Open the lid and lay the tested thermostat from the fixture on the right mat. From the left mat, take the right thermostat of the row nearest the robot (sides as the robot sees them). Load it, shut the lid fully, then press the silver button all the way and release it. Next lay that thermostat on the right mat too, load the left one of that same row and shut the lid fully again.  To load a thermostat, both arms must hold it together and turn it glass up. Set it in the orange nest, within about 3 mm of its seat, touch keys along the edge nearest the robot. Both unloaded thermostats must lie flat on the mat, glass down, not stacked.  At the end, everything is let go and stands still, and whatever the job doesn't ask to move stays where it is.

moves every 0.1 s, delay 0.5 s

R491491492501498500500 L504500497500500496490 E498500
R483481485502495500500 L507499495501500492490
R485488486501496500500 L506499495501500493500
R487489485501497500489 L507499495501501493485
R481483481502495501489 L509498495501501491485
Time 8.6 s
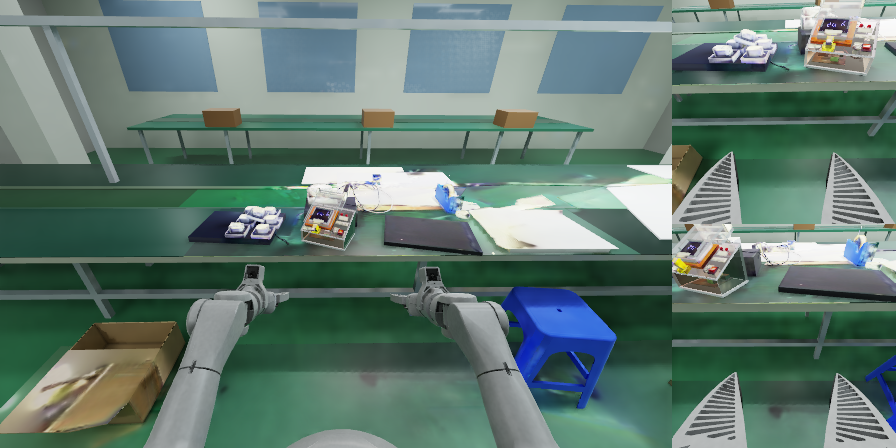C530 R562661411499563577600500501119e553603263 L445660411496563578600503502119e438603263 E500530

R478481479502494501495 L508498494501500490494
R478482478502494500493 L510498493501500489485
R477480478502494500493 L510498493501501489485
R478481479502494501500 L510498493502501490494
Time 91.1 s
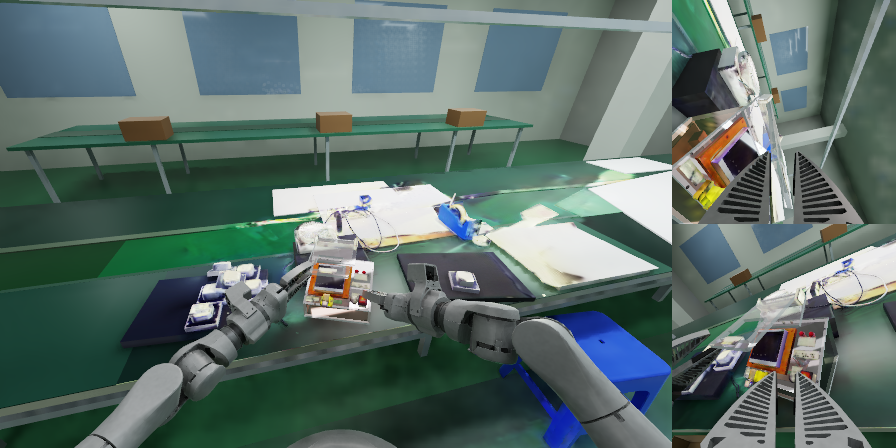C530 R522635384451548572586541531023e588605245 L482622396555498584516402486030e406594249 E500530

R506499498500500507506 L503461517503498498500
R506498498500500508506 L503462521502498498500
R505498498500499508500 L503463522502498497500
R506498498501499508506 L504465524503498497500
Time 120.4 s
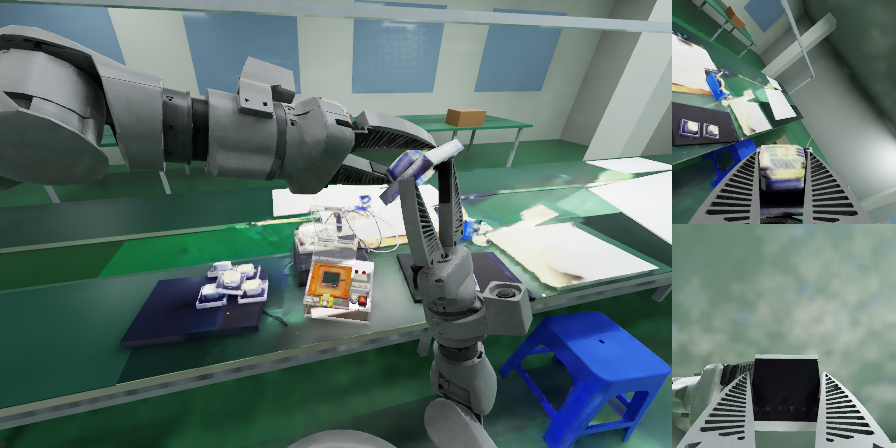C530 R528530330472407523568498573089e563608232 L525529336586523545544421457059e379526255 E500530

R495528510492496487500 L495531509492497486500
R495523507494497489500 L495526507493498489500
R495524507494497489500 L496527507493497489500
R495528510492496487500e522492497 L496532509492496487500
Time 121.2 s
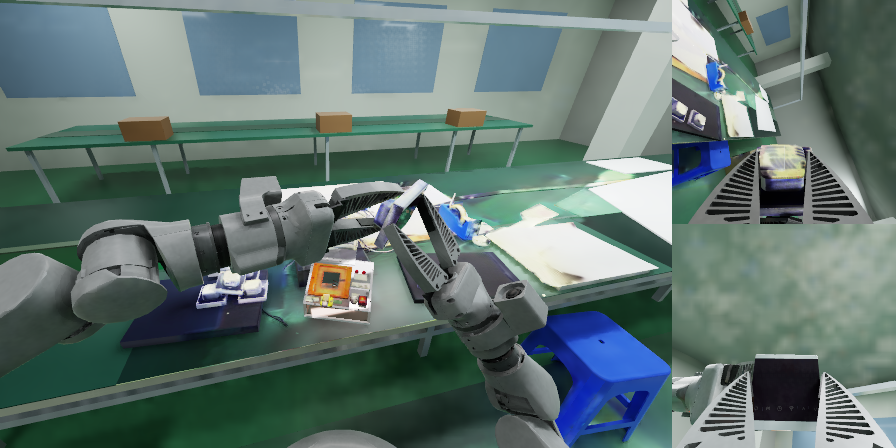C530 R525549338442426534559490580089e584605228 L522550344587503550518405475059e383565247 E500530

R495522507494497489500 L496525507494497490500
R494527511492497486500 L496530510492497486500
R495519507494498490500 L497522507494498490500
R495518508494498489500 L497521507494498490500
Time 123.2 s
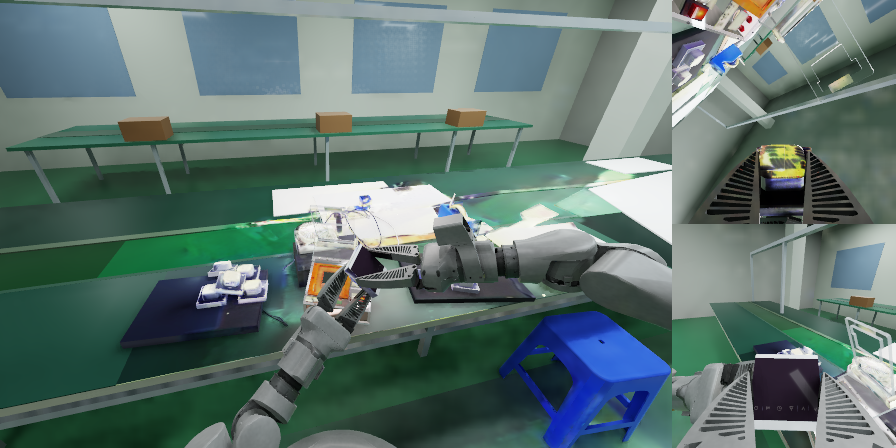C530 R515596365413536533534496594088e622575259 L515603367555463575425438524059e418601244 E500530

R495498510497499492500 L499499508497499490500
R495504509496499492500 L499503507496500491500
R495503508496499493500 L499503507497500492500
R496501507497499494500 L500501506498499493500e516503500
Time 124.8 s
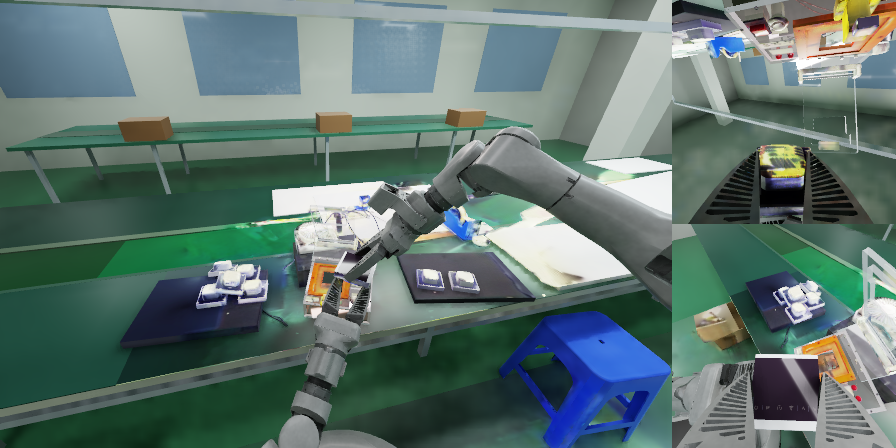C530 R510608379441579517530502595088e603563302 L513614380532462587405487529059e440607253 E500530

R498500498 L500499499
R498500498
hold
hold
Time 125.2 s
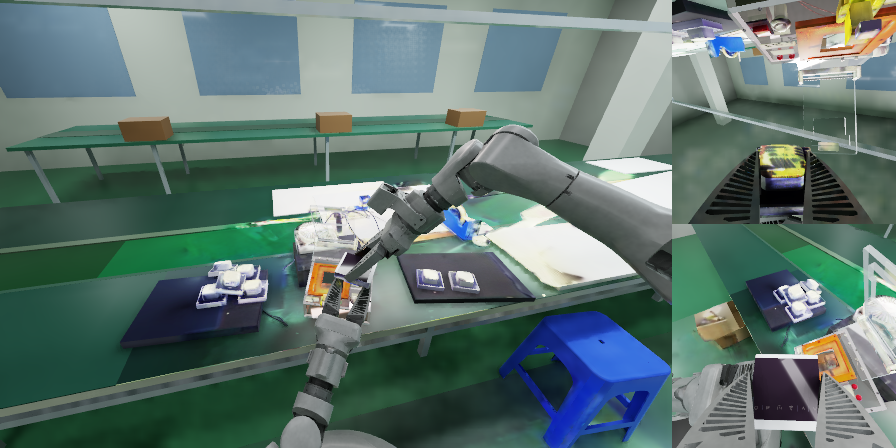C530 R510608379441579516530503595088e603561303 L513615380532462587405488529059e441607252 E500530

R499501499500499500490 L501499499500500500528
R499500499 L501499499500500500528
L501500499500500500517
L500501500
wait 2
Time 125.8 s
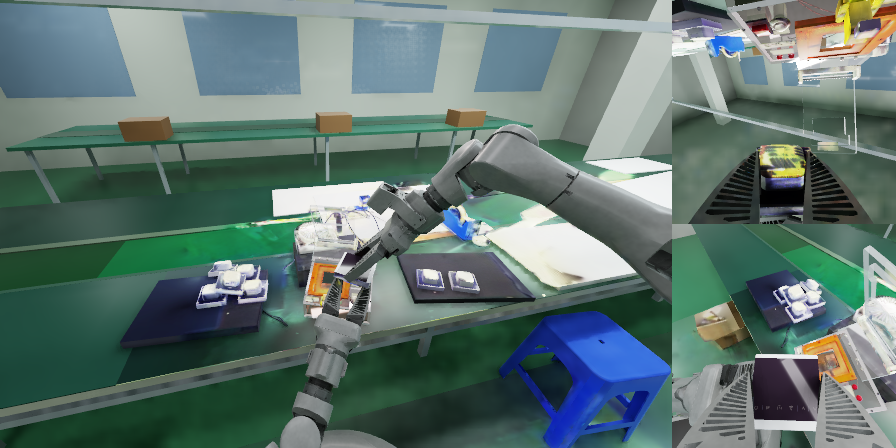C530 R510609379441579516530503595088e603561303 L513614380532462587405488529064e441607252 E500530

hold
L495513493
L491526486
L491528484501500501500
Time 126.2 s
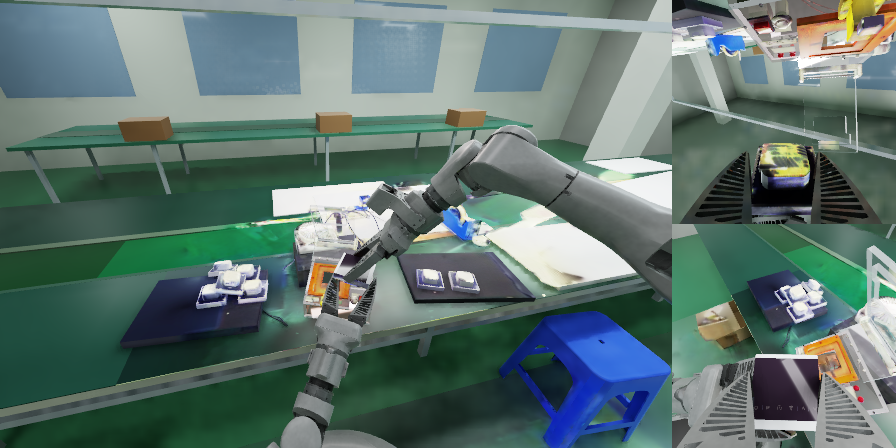C530 R510609378441579516529503596087e603561303 L513614379532462587405488529084e441607253 E500530

R499501503502503501490 L486520490503500508500
R497501506505506503490 L480514497505500515500
R494505507507510505490 L474510502506498518500
R493509508508513506490e503529477 L475507503506498518500
R491513506508514506490e500533473 L476506503506498518500
R492510509509514506490 L475507502505498518500
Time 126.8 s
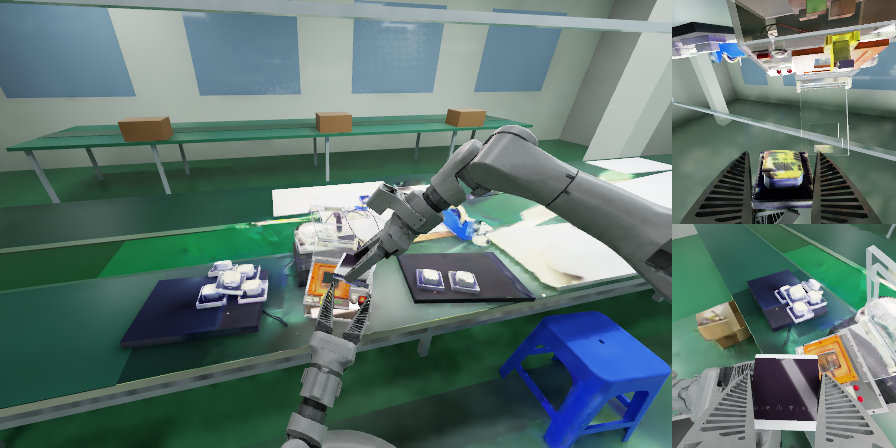C530 R510608379441579517530502595087e604562302 L510623374533462586405485529085e441607255 E500530

R490511507509514507490 L475507502505499518500
R488512505508514508490 L477507501506499519500
R486512505507515508490 L476507502506498519500
R487511506507516507490e477533472 L476506502506498518500
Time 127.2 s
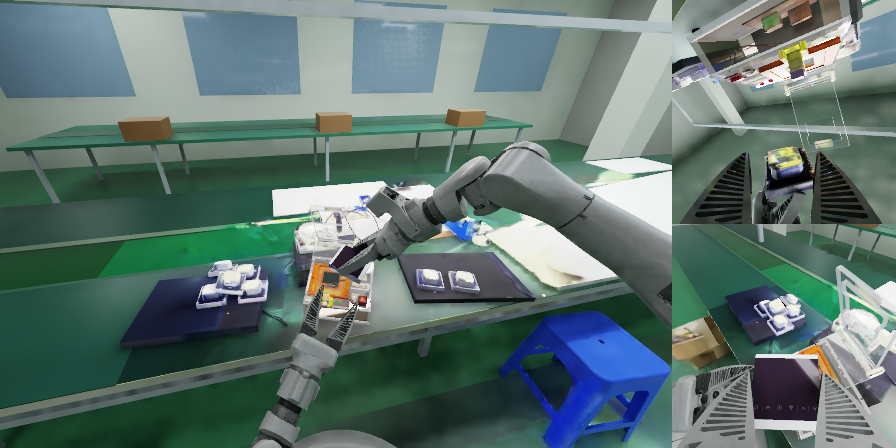C530 R507607385439571536545493589087e604571296 L501627374540463584412461525085e432605255 E500530

R488509507505517506490e472529476 L476507502506498518500
R488510506503517506490 L476506503506498518500
R487511505502518506490 L476506502505499518500
R488512505500518505490 L476506502505499518500
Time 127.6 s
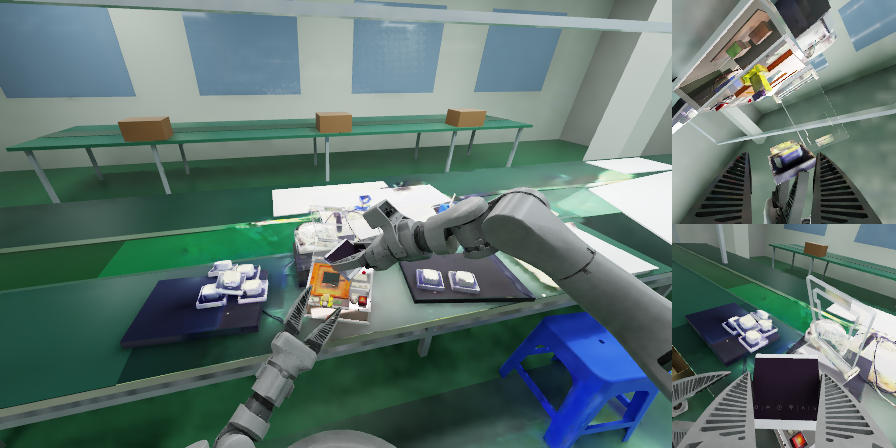C530 R505609391444558559564486575087e599586285 L492630375548468582425437520085e422602253 E500530

R488513505498518505490 L476507502506499519500
R490513505497519504490 L476506502506498518500
R490514504496519504490 L476506502506498518500
R490514503495519505490 L477506501506499518500
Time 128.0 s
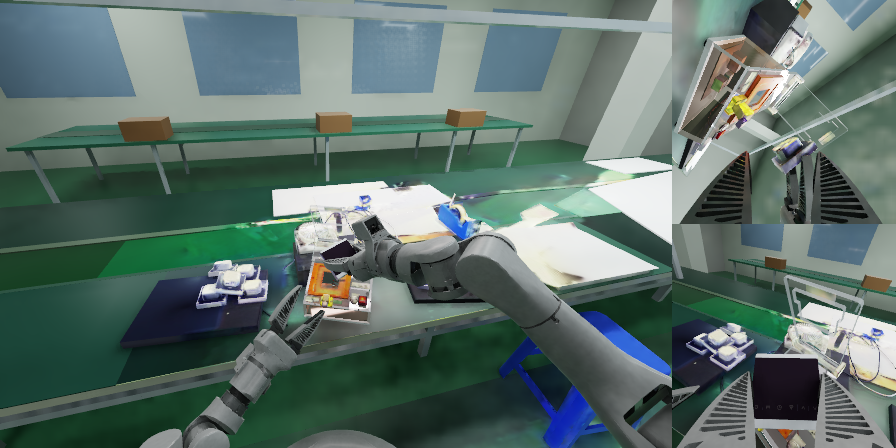C530 R502612397458549576582486555087e586597276 L483632376554475581443418512085e414599251 E500530

R490513504495519505490 L476505502506498518500
R490513504495518504490 L476505502506498518500
R490512504495518504490e436481488 L477507501506499518500
R491511505495519504490e435475489 L477506502506499519500
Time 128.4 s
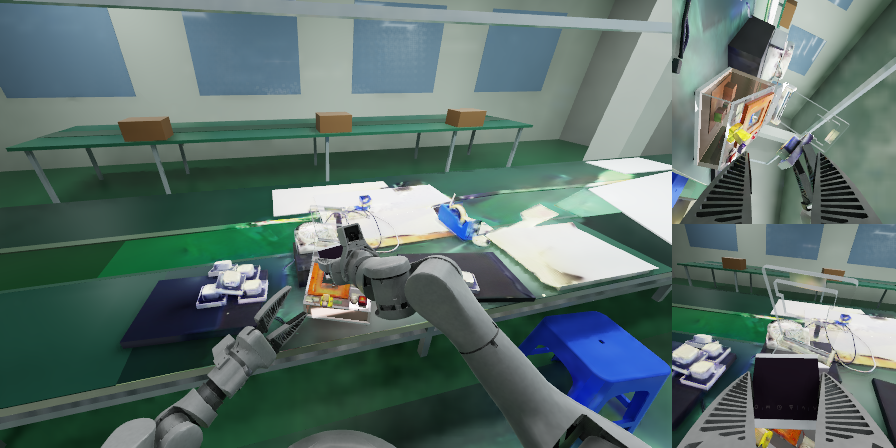C530 R499617400477548585595491530087e564603270 L474635377558483580467406504085e407594249 E500530

R489517502496512505490 L482503502504498514500
R494518504498505503490 L489502500502499508500
R503516506499503500490 L493503499502500506500
R504511507e491495499 L493501501502500505500
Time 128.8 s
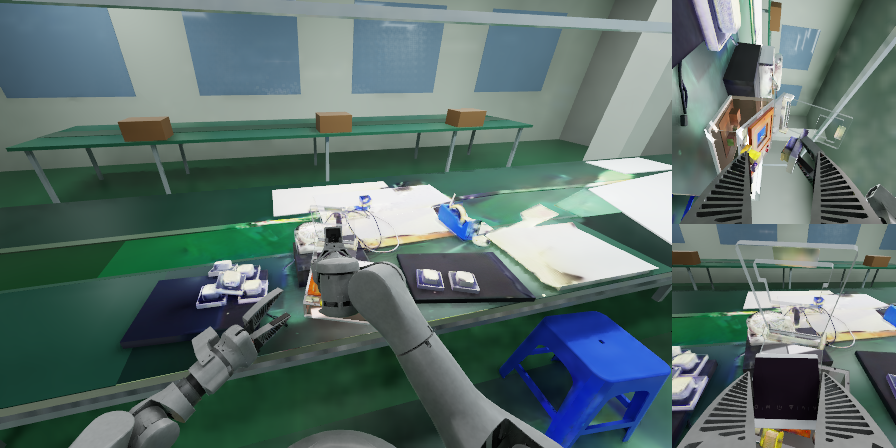C530 R498622403499553585600496504087e542601267 L465638377560491580492400495085e401590247 E500530

R504508506500502500490e490494498 L494500501501499504500
R500510501 L495500501501499503500
R502509501499502501490 L497501500501500503500
R504507502 L497500500
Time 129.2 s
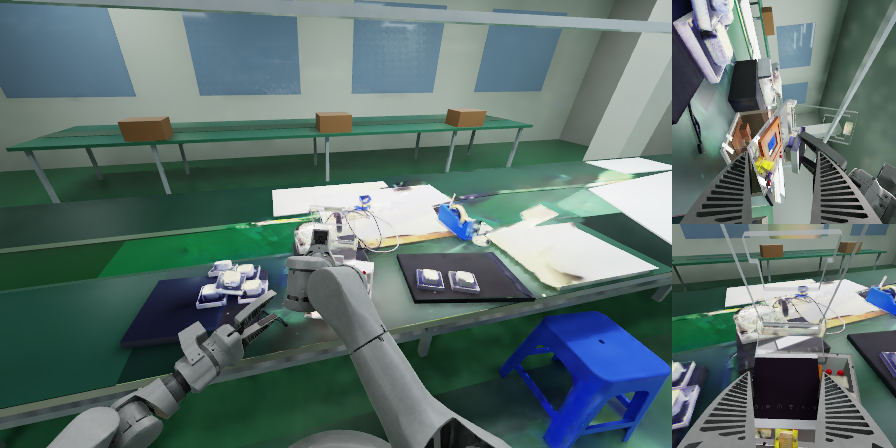C530 R494628405508557582599500490087e528595265 L459640378560497580509401490085e398587245 E500530

R504505502 L496500500501500502500
R504504503 L496500501
R504504504 L496500501501499502500
R505503503500502500490 L497500501
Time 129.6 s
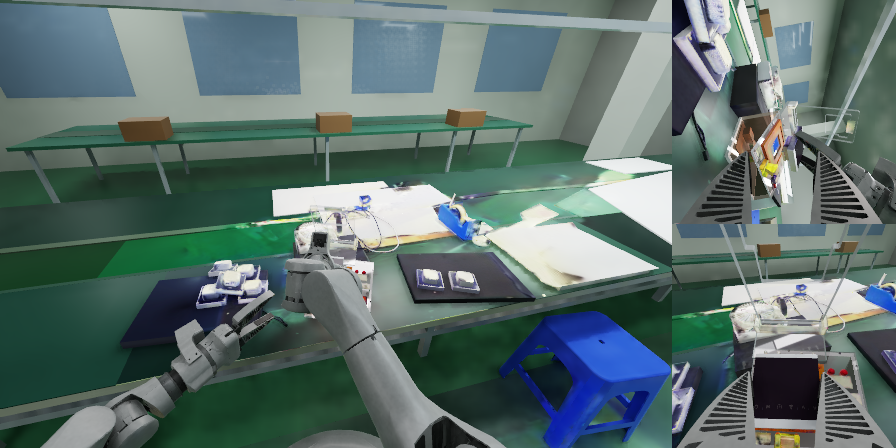C530 R494631407509557582599500488087e526594265 L457640378559499581514402489085e397586245 E500530

R505501502
R504499501
R505499501
R505499501
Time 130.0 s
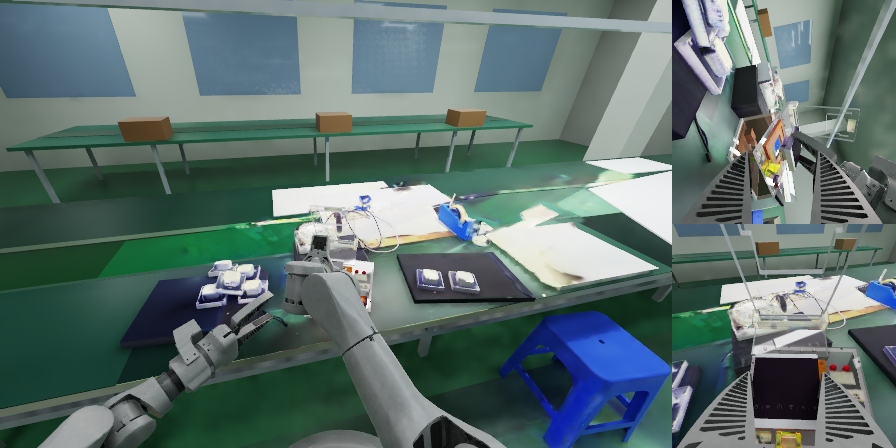C530 R494634408509557582599501488087e525594266 L456640378559500581516402488085e396585245 E500530

R505499501
R503499501
R502499501
hold
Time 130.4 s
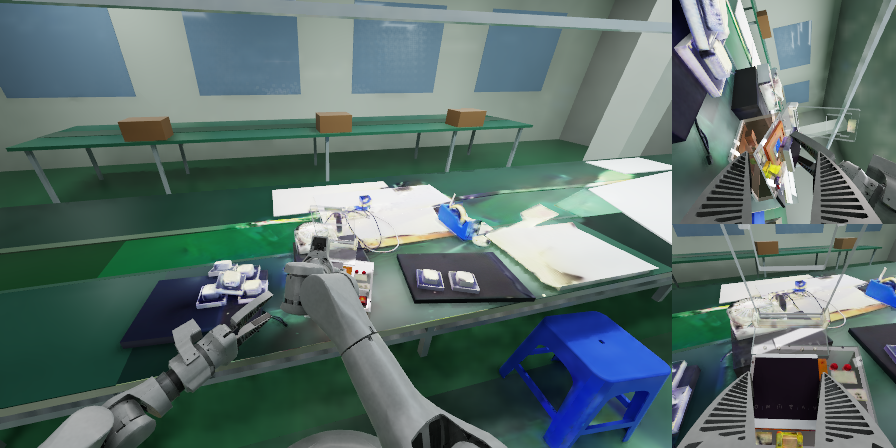C530 R494635408510557581599501487087e525593266 L456640378559500581517402487085e396585245 E500530

hold
hold
R501502501501499500490
R502505503502498500490
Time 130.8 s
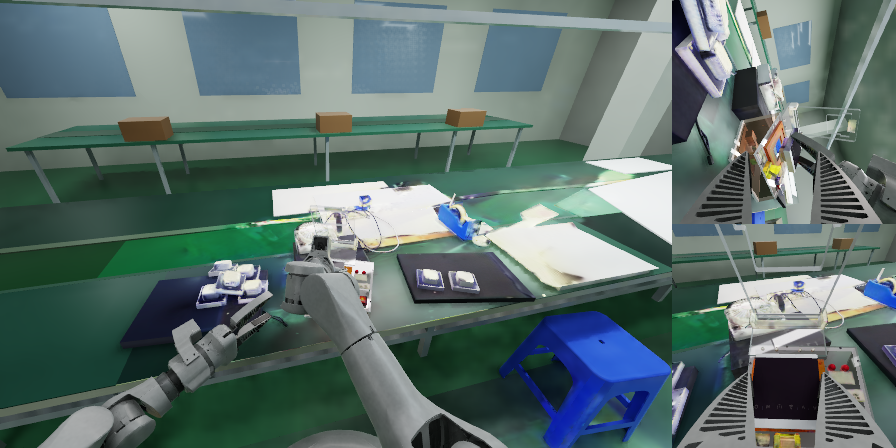C530 R495635408511557581599501486087e525593266 L455640378559500581517402487085e396585245 E500530

R501506502
R498507500
R496507499
R496506499
R496504500
R496504500
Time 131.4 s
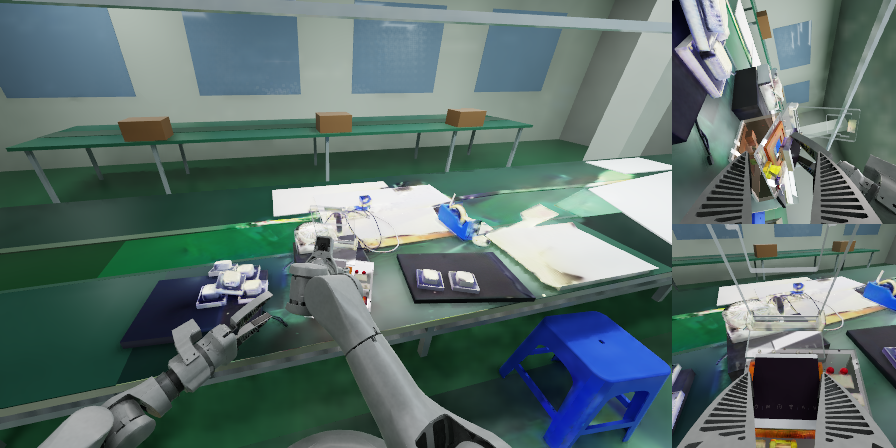C530 R497635410510556582599501487087e527594266 L455640378559500581518402487085e396585245 E500530

R496503501
R497504501
R500500500500500500490 B500500500
R500500500
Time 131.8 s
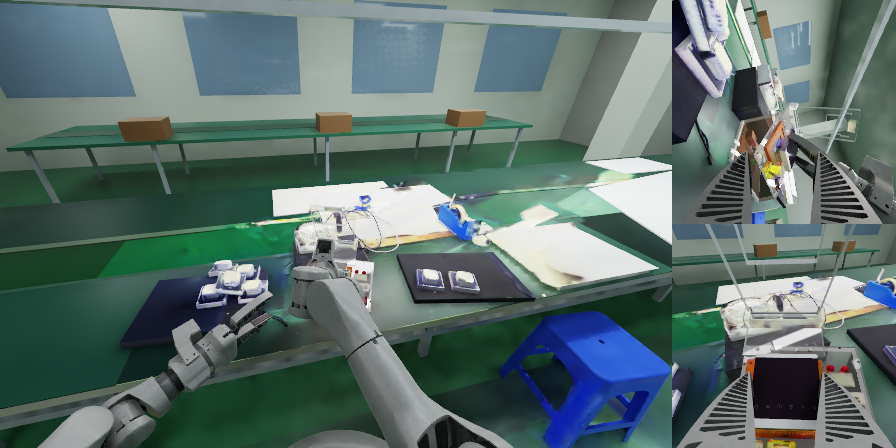C530 R497637410510556582599501487087e527594266 L455640378559500581518402487085e396585245 E500530

R499500497
R499498497
R498499498
R498503498
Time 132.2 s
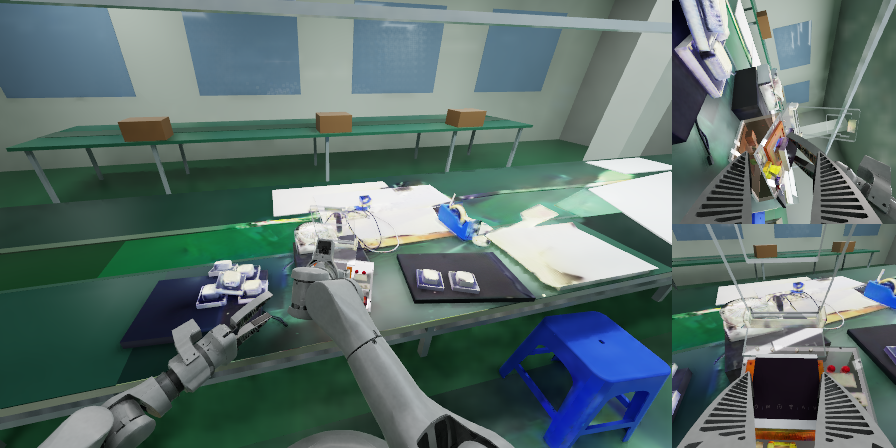C530 R497637411510555583599502486087e527594266 L455640378559500581518402487085e396585245 E500530

R499503498
R499502498
R499502498
R499500497
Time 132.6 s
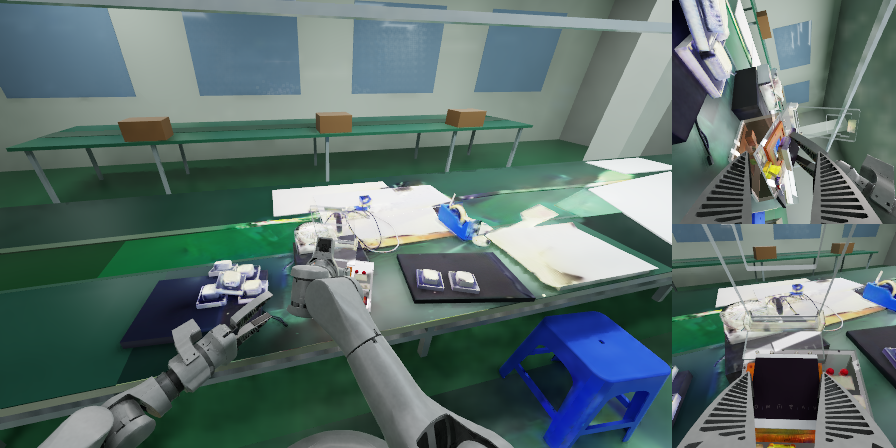C530 R497636411511555583599502486087e527594266 L455640378559500581518402487085e396585245 E500530

R499498497
R497498496500499500490
R495499495501499499490
R496500496
R497501498
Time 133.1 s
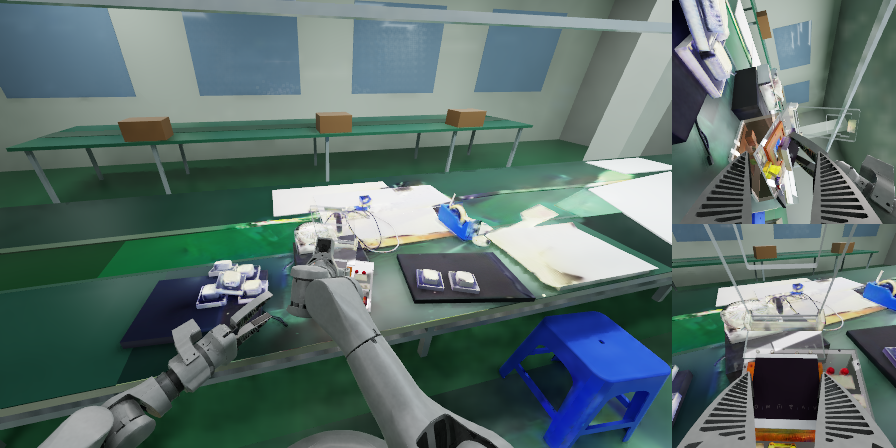C530 R497636411511555583599501486087e527594266 L455640378559500581518402487085e396585245 E500530

R498501498
R497502499
R498503500
R498501500
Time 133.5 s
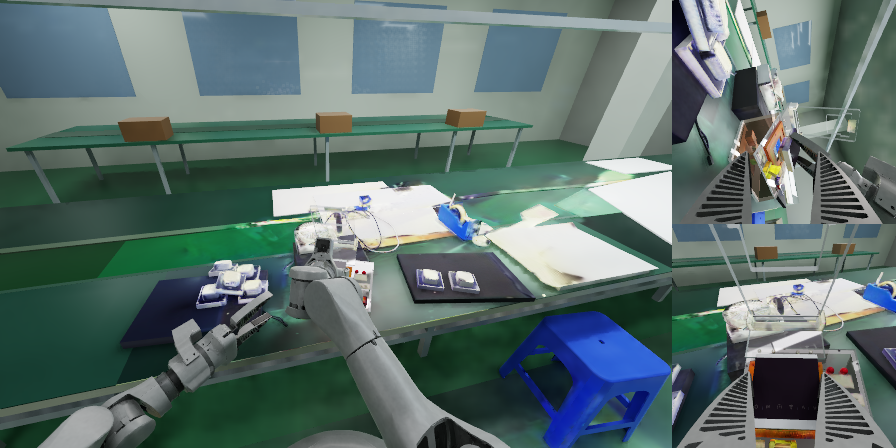C530 R496635409510555583599501487087e527595266 L455640378559500581518402487085e396585245 E500530

R497499500
R497499500
R497499500
R497499500
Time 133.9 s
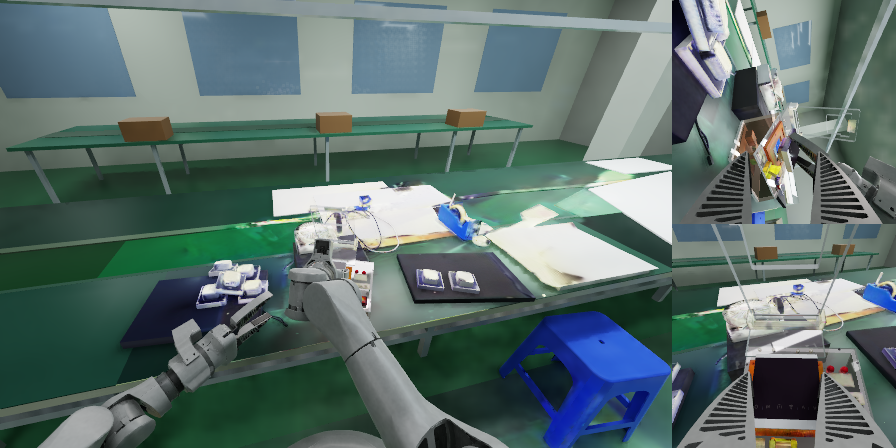C530 R496636409511555583599501487087e527595265 L455640378559500581518402487085e396585245 E500530

R498499500
hold
hold
hold
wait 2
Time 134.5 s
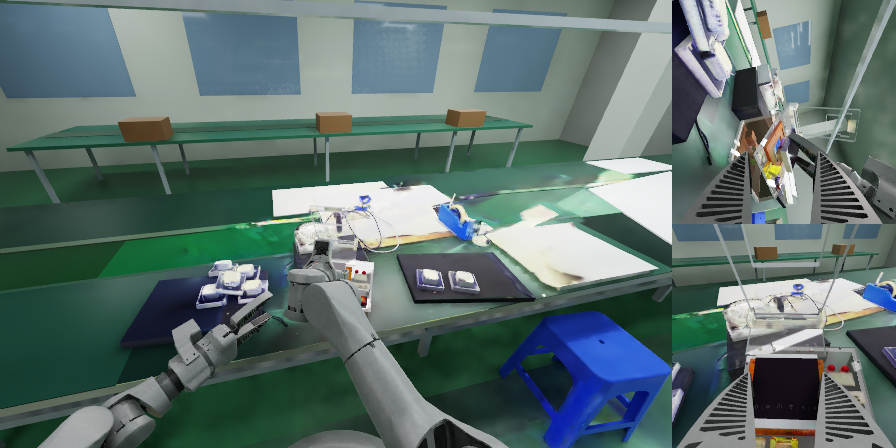C530 R496636409511555583599501487087e527595265 L455640378559500581518402487085e396585245 E500530

R500501501
R500501502
R500502502
R501501502
hold
R501501502
R501501502
R501501502
R501501502
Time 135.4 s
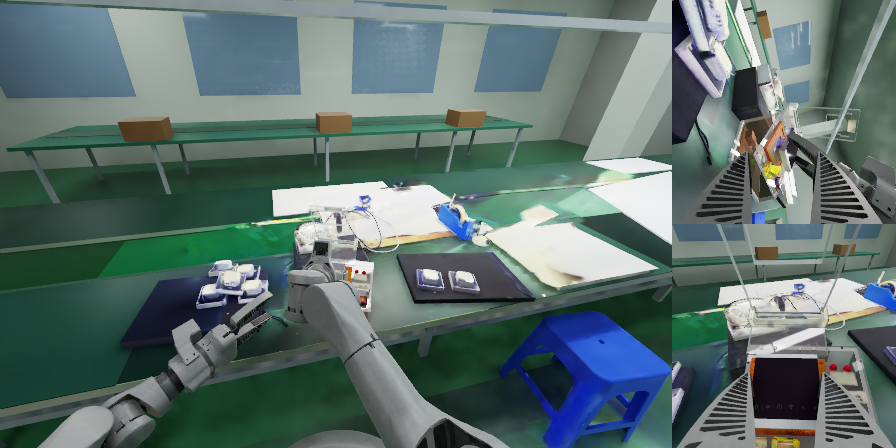C530 R495637409510555583599501487087e527595265 L455640378559500581518402487085e396585245 E500530

R501501502
R502501502
R502501502
R502502503
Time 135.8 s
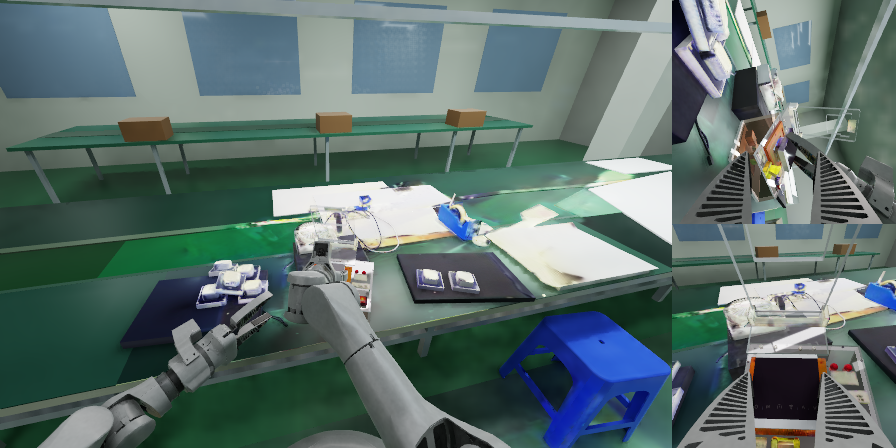C530 R495638410510555583599501487087e527595266 L455640378559500581518402487085e396585245 E500530

R502503503
R502505504
R502506503
R502504503
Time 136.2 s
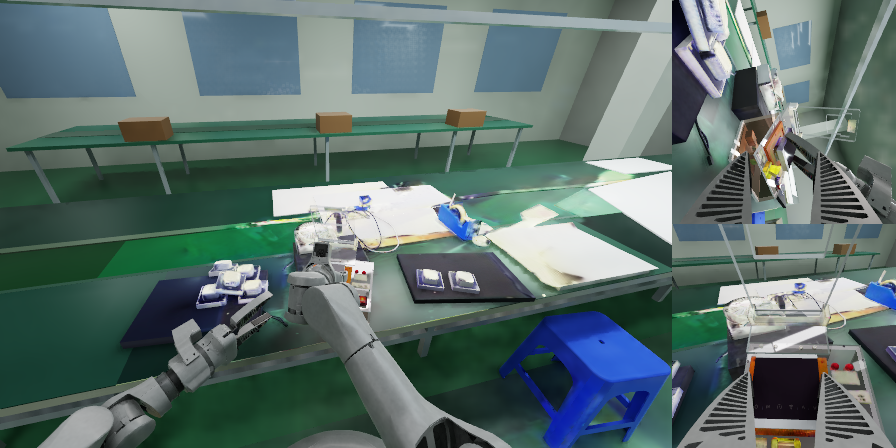C530 R495638410510555583599501487087e527595266 L455640378559500581518402487085e396585245 E500530

R502504503
R502505503
R502506503
R501504503
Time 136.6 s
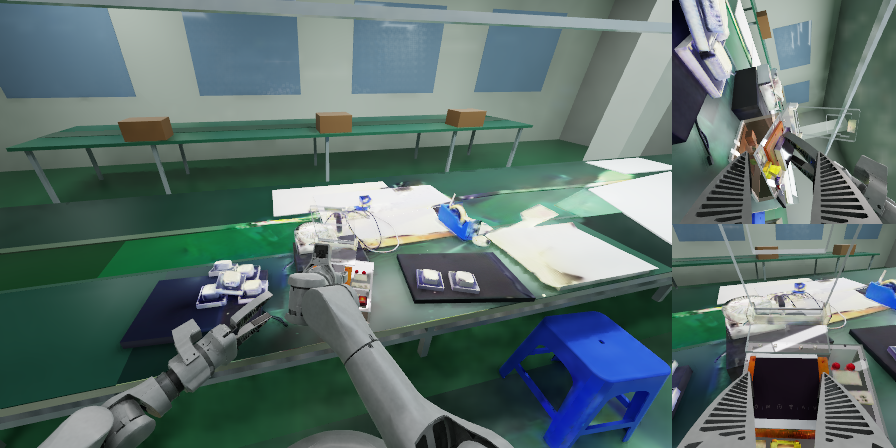C530 R495640411510554583599500487087e527595266 L455640378559500581518402487085e396585245 E500530

R501502502
Re504502501
Re504502501
hold
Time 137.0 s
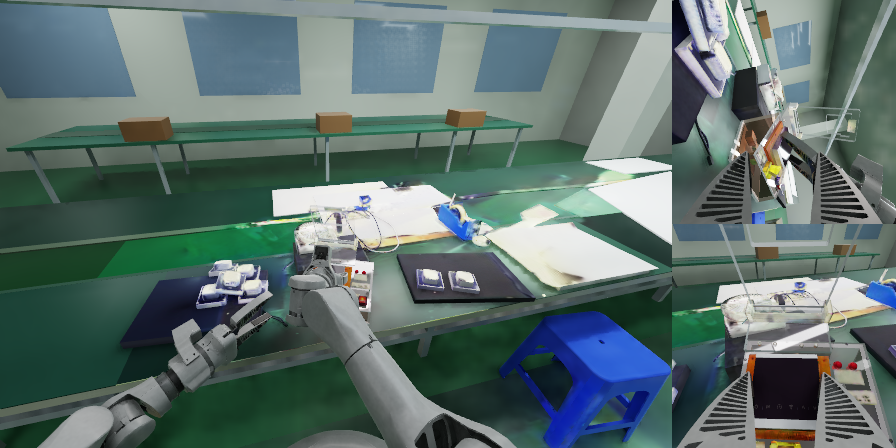C530 R496641412510554583599500487087e528594267 L455640378559500581518402487085e396585245 E500530

hold
hold
R501499500500500500519
R500499500501499500519
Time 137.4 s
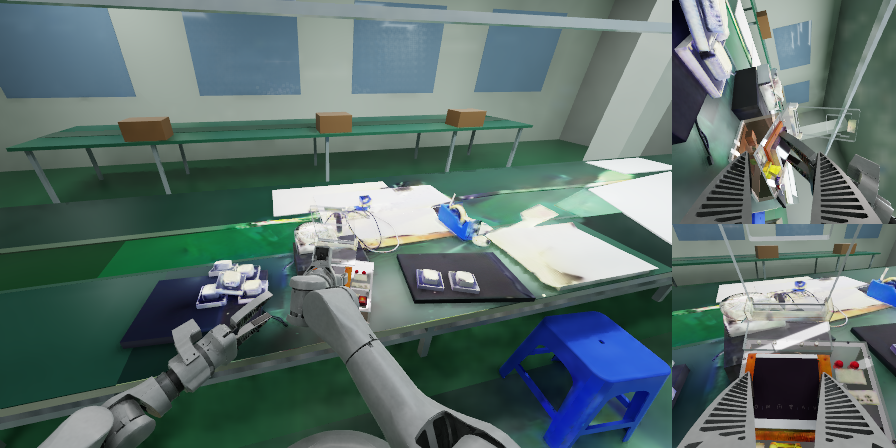C530 R496642412510554583599501487087e528594268 L455640378559500581518402487085e396585245 E500530

R500500500500499500514
R499502499
R499502498
hold
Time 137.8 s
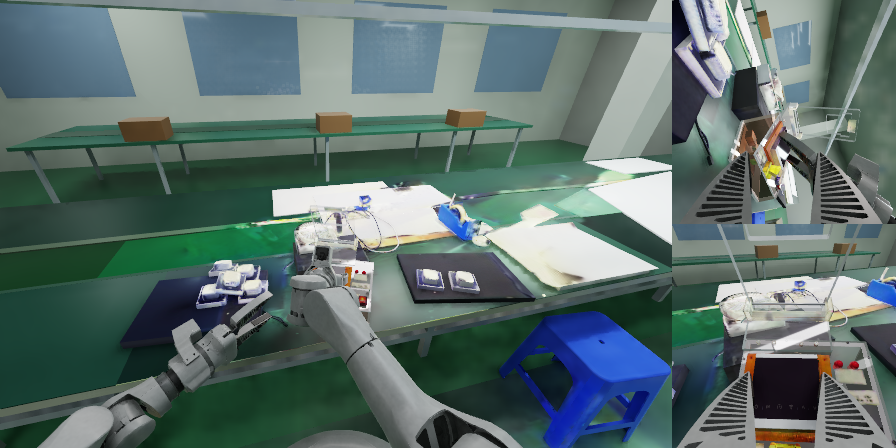C530 R496642412510554583599501487089e528595268 L455640378559500581518402487085e396585245 E500530

hold
R499491486500499500496
R498480472
R503466472504495500475
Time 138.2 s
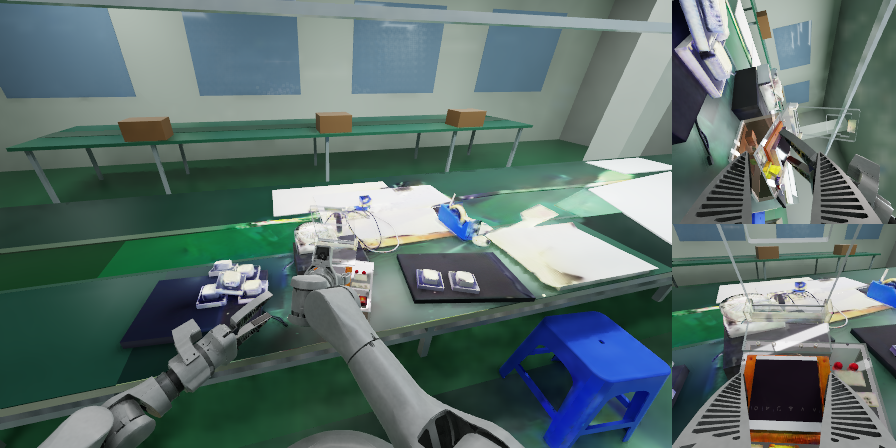C530 R496642412510554584599500488104e529595268 L455640378559500581518402487085e396585245 E500530

R508455478506490500478
R514451483507488500467e525516479
R514449484508488500476e524513483
R518450485508489499465
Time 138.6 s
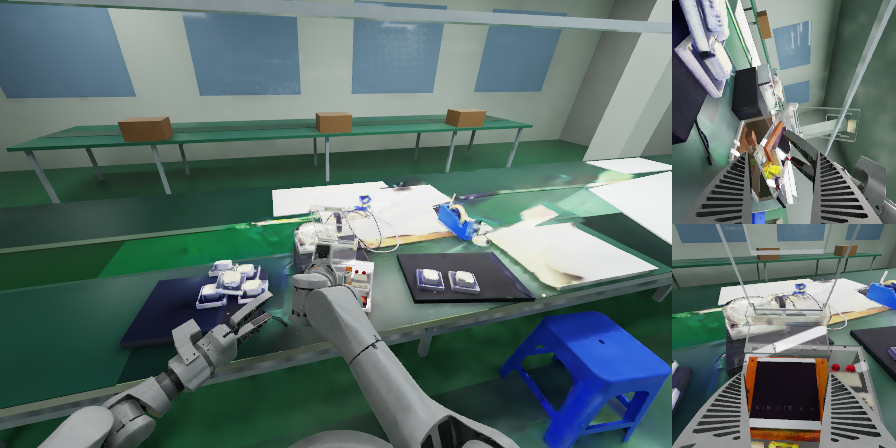C530 R496638410509554584599501488102e530596266 L455640378559500581518402487085e396585245 E500530

R517449486508489499476
R517448493507490499475
R516447499507490499486
R513449519506493500483
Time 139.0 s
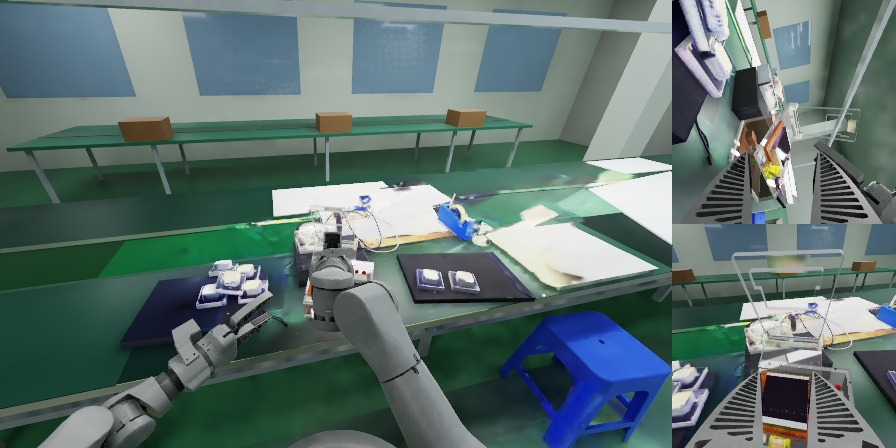C530 R498618402496546589600503503057e538602258 L455640378559500581518402487085e396585245 E500530

R512455535504497500490
R510461545
R508463549
R506478543e508479543
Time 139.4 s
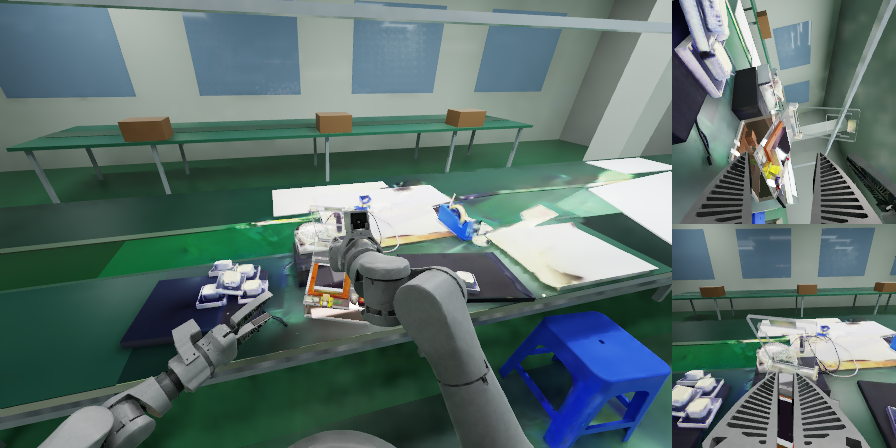C530 R503598398482536591598501519014e548605259 L455640378559500581518402487085e396585245 E500530

R505492536e515486530
R508510513500501498500
R499521488
R496521483
